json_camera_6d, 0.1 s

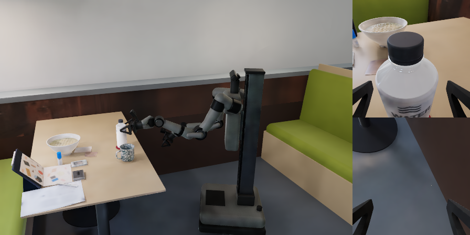R -111 216 2651, -70 58 42, 6 -54 84, 89. L -352 69 2056, -98 16 11, 5 -34 94, 89. Base. Camera 910, 0 -94 -34
{"right": {"position": [-0.111, 0.216, 2.651], "rotation": [-0.713, -0.614, -0.339, 0.063, -0.537, 0.841], "gripper": 0.089}, "left": {"position": [-0.352, 0.069, 2.056], "rotation": [-0.189, -0.926, -0.327, 0.046, -0.341, 0.939], "gripper": 0.089}, "base": [0.000, 0.000, 0.000]}

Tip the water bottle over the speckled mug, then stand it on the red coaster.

{"right": {"position": [-0.111, 0.215, 2.651], "rotation": [-0.713, -0.614, -0.339, 0.063, -0.537, 0.841], "gripper": 0.090}, "left": {"position": [-0.322, 0.054, 2.048], "rotation": [-0.194, -0.924, -0.329, 0.044, -0.343, 0.938], "gripper": 0.090}, "base": [0.000, 0.000, 0.000]}
